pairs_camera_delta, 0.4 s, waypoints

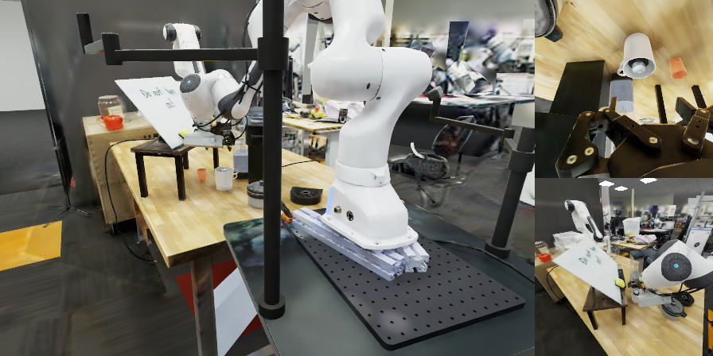R -187 -113 1235, 12 50 86, -98 -6 17, 88. Camera 482, 0 -94 -33

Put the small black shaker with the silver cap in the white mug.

done
